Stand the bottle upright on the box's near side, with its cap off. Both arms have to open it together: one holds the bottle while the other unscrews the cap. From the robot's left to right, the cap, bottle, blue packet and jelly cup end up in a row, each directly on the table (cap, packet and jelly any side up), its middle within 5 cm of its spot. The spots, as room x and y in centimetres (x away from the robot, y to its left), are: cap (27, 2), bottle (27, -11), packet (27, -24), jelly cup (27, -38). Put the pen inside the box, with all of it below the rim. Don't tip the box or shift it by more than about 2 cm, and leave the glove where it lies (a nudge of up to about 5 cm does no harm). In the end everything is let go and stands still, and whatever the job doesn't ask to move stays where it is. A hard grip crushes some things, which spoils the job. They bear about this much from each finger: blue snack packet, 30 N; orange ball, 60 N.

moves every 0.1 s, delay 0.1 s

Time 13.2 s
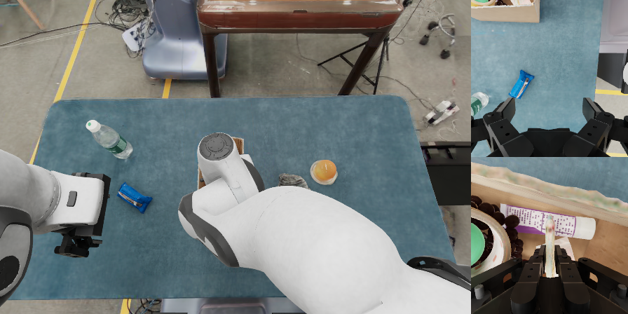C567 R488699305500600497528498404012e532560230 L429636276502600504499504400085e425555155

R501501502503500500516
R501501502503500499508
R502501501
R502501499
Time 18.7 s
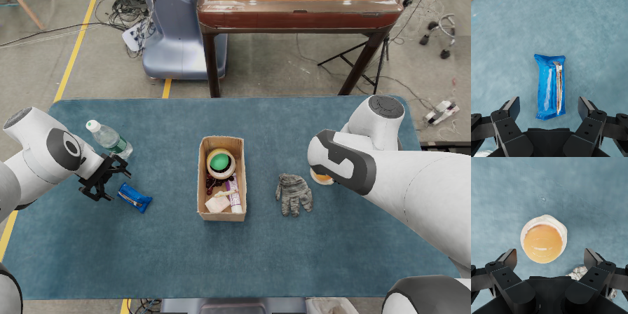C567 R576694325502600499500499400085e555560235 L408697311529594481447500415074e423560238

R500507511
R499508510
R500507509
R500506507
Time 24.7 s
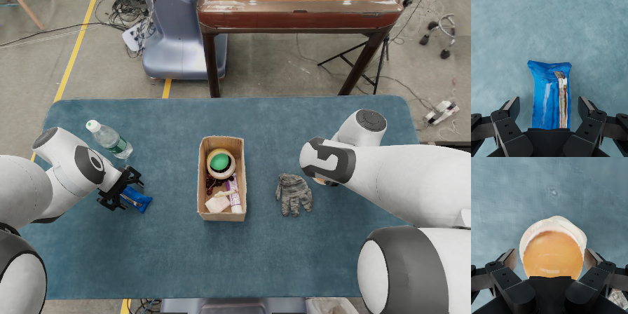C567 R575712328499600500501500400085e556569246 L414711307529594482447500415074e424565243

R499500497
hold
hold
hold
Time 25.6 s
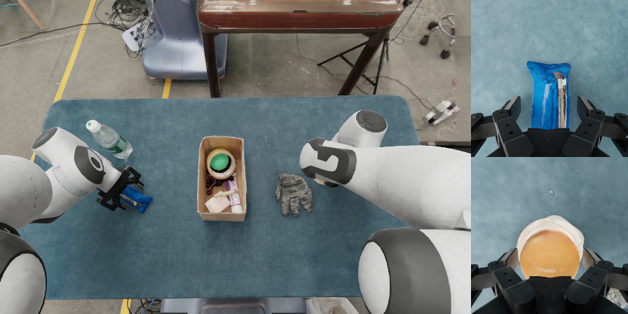C567 R575712327499600500501500400072e556569246 L414711307529594482448500415062e424565243

R500500501500500499460 L500500500500500501486
R500501500500500499460 L500500500500500501495
R500502500499500499460
R501502500500500499460
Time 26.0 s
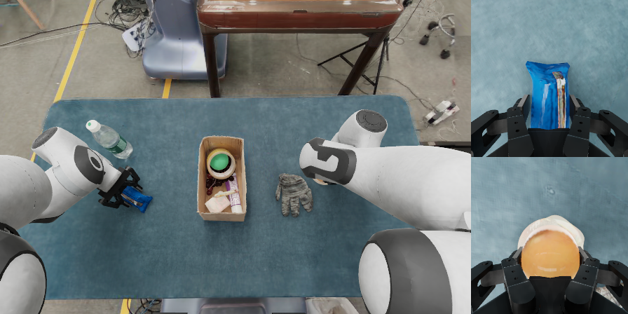C567 R574711328499600500501500400060e556569246 L414711307529594482448500415048e424565243

R501502500500500499460
R501502500
R501502500
R502502500
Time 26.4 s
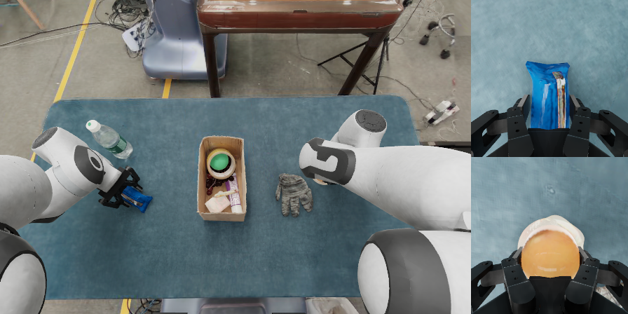C567 R574711328500600500502500400060e556569246 L414711307529594482448500415048e424565243

R502502500
R502494500 L500490499
R502486500 L499480500
R502477500 L499474500
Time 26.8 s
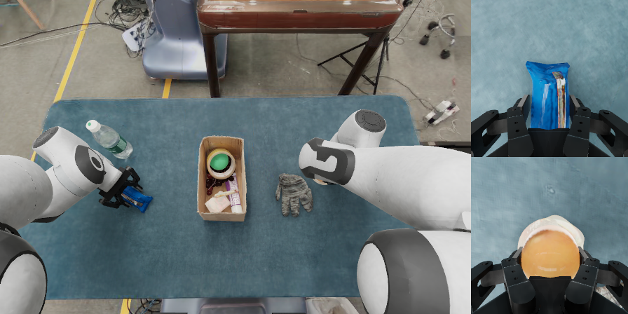C567 R574711328500600500502500400060e556568245 L414710307528594481447499415048e424564243

R501468500 L500470499
R500466500 L500475497
R499467498 L500482495
R499475496 L500489493
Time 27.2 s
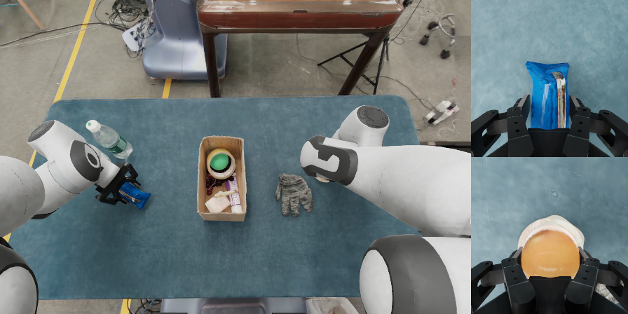C567 R575706329501600501502501400060e555567243 L414705309528595483447500415048e424562240

R499482495 L501493492
R500488494 L501494492
R500490495 L501494494
R500491495 L500494497
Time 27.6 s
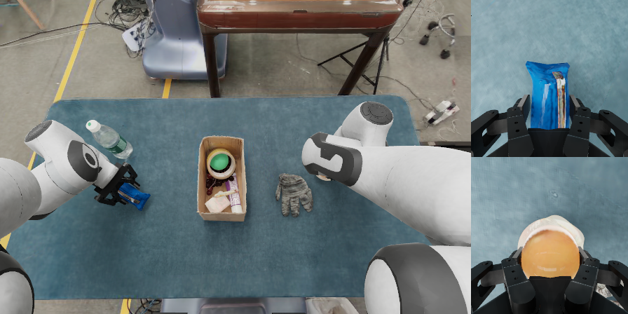C567 R575704329501600501502501400060e555565241 L414704307528594482448499415048e424561239

R500490496 L500496499
R499490497 L500498500
R500492498
R500495499
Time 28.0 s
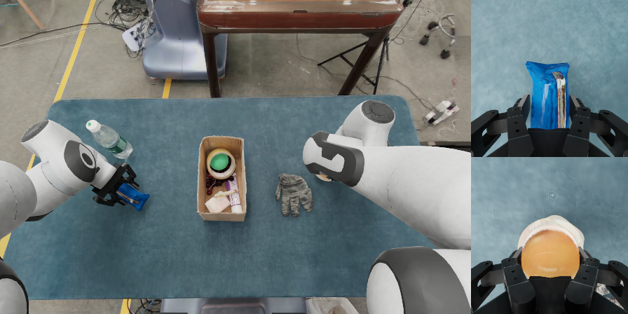C567 R575701328500600500501500400060e555564240 L414703307529594482448499415048e424560238

hold
hold
R500503500
R500503500
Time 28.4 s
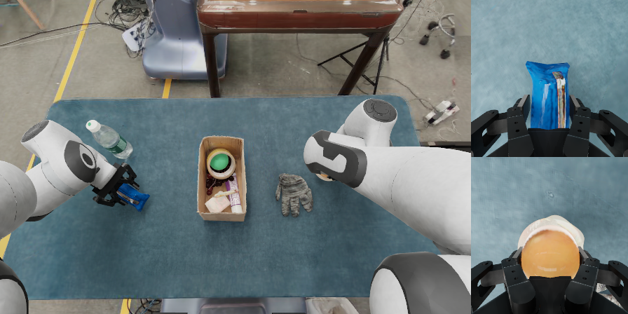C567 R575701327500600500501500400060e555563239 L414703307529594482448499415048e424560238

R500502501
R500501502
R500501502
R500501502
R500501502
R500501502
R500501502
R500501502
R501501502
R501501502
R500501502
R500501502
R500501502
R500501502 L499500502
R498501491 L508500493501498500500
R496500480 L517500484501497500500
R491499457 L534501466501494500500
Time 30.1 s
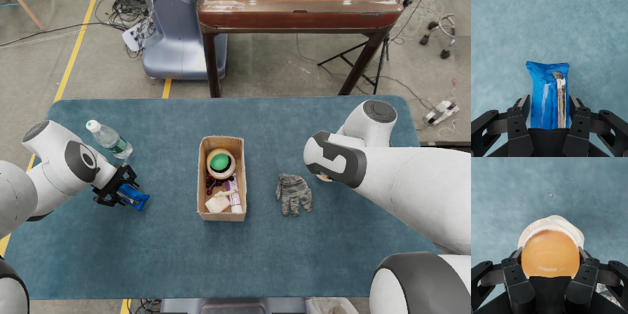C567 R575701327500600500501500400060e555563238 L415703306529594481448499415048e425560237

R486497436 L549500451501491499500
R481493419 L561497439501488499500
R477489409 L566494432502487499500
R475488404 L566491429503486500500
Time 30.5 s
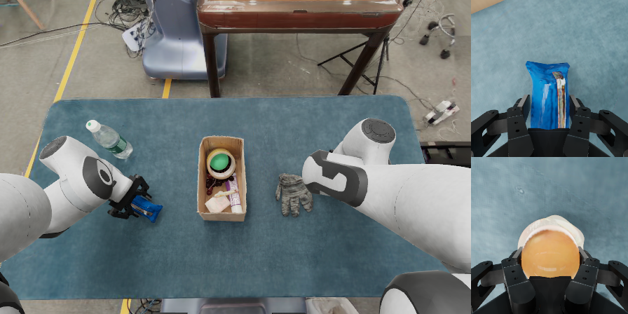C567 R572704311501600499501499400060e555558232 L430706294530594482454497411048e428557232

R474489403 L564490427503486500500
R474493403 L563490428503487500500
R475496405 L562491429503487501500
R478499414 L563492435503487501500
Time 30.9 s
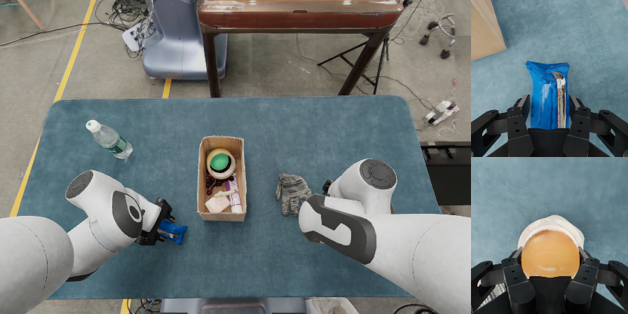C567 R566704286501600499502499400060e554552219 L451706275533593486464498407048e432552220

R480502423 L565492439502487502500
R484505439 L568492448502486502500
R487508452 L570493456502486502500
R492511468 L573493469502485502500
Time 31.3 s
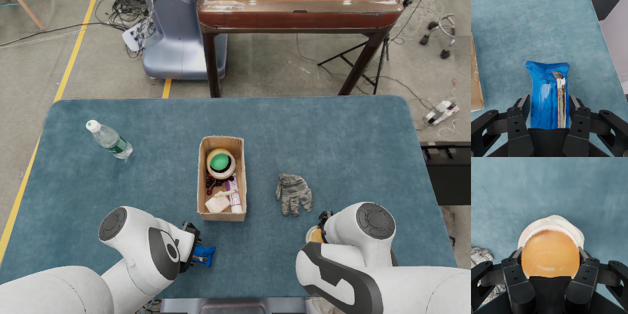C567 R562707267501600499502499400060e554549211 L474705260534593490475498403048e438550212

R494514480 L575494480502485502500
R497513488 L577495495502485501500
R498514492 L580497507501485501500
R499511494 L575503513501486501500
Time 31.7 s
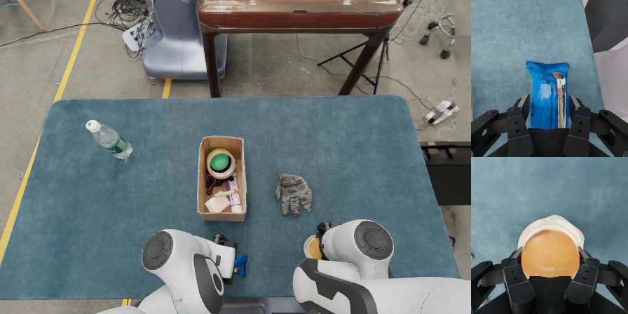C567 R561709263500600501501501400060e554549212 L498702255535594495486500401048e445550210

R499508494 L569509516500487501500
R501505495 L555516514500489502500
R502503496 L543520513500490502500
R502503497 L526524510500492502500
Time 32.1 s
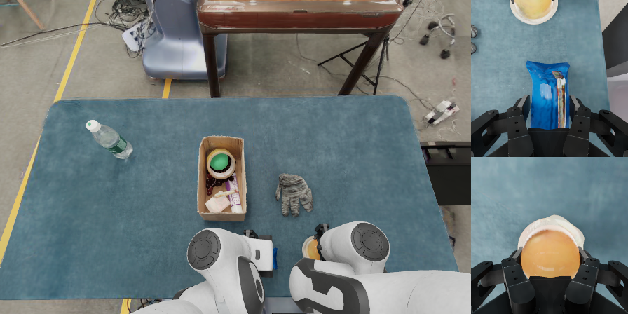C567 R560711263500600501501501400060e554550214 L517703258536593498496500400048e453554215

R502502497 L515525507500495502500
R501502497 L506522505501496502500
R501502497 L502518503501497501500
R500501498 L500511503
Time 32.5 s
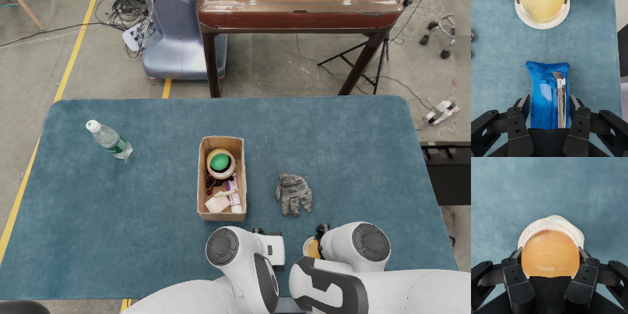C567 R561711262500600501501501400060e553550215 L521709260534594498500498400048e459559221

R500501498 L499506503
R500501498499500500525 L498502504502499500526
R500501498499500500525 L498500504502499500526
R500501498499500500525 L497500503502499501523
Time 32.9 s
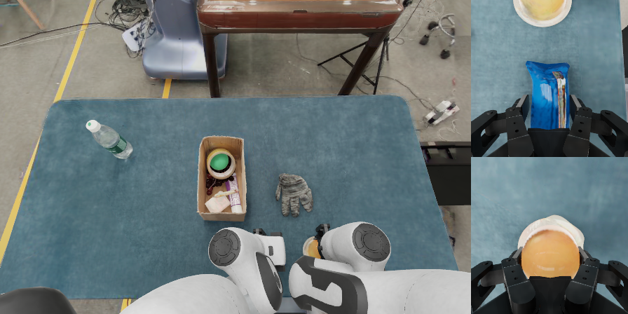C567 R561711262500600500501500400067e553550215 L522711260535594499500498400059e461560223

R500501498500500500518 L497500503502499501515
R500500499500500500509 L497501502501499501507
L497501501
L498501500
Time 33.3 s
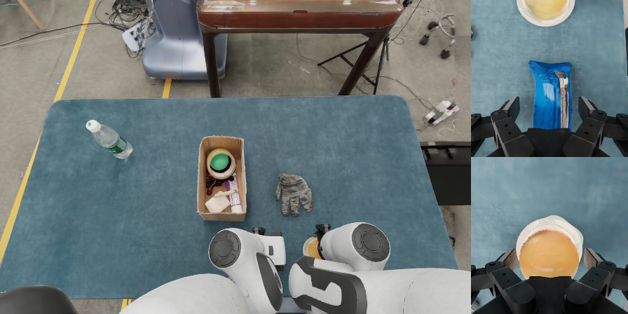C567 R561711262500600500501500400085e553550215 L521711260534594500501500400074e461560223

hold
hold
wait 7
R500490500 L496489500
R500480500 L492478500
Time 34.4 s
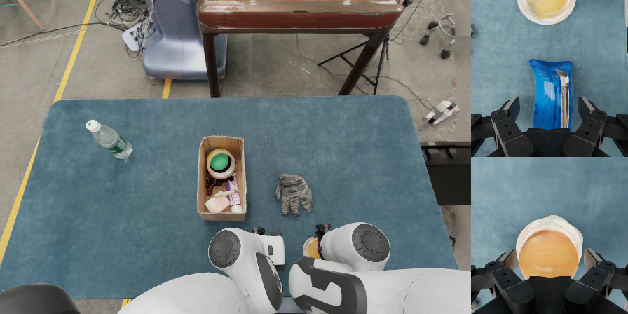C567 R561711262500600500502500400085e554550213 L521711260534594500501500400074e460560222

R500463500 L482463499
R498449499 L472450496
R497444498 L453449489499503500486
R498444497 L437453482499505502486
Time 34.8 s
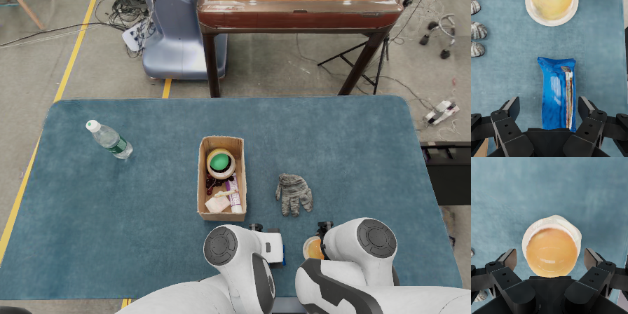C567 R561702264500600500503500400085e555547201 L516703263533594502500502400072e454555216

R500455494 L422466476499507503488
R502467491 L413478474499507504500
R502480490 L408485477499509504500
R503490491 L408488481499512505500
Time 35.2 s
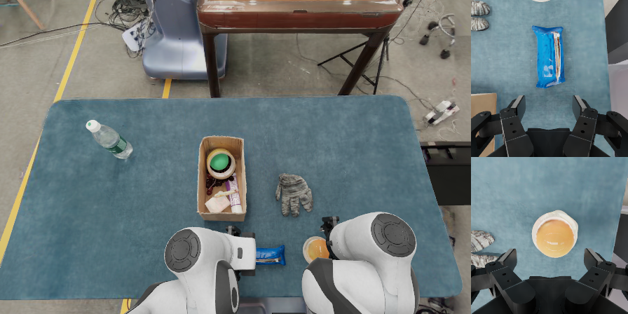C567 R560691264499600502503502400085e555546184 L495696259529596501494503400060e441548203

R503496492 L412483494500513504500
R503498493498502499500 L417477505500513504500
R504499494498502499500 L425469520501513504500
R504498495498502499500 L432464530501512504500
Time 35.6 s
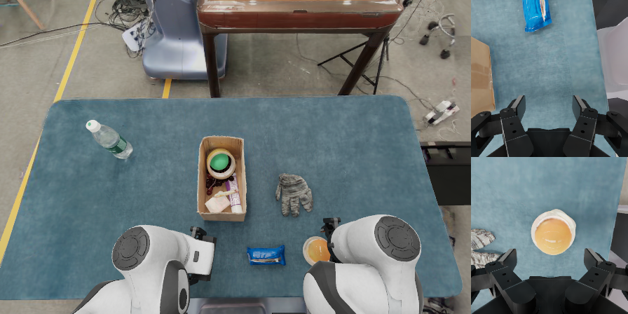C567 R560691263499600501502502400085e555547180 L470692261523597499481503402060e431546192

R504498496 L441460539500511504500
R502498498 L448459545500511503500
R501498499 L455458552499510503500
L460459556499510504500
